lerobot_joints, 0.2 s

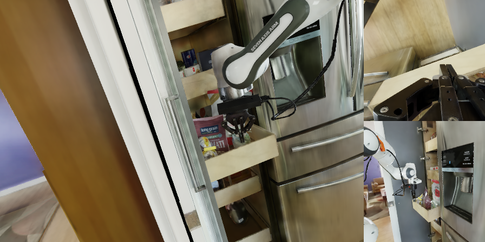R joints -3 -2 11 -126 1 125 60, 522 72 84, -1 1 -100, 80 60 -1, 0. Camera 87 691 447, 74 -61 -29, -68 -68 -28
{"j1.pos": -3.2, "j2.pos": -1.8, "j3.pos": 10.8, "j4.pos": -126.1, "j5.pos": 0.6, "j6.pos": 125.2, "j7.pos": 59.9, "grip.pos": 0}

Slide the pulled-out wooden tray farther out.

{"j1.pos": -4.8, "j2.pos": 4.6, "j3.pos": 9.3, "j4.pos": -119.3, "j5.pos": -1.0, "j6.pos": 125.0, "j7.pos": 68.8, "grip.pos": 0}
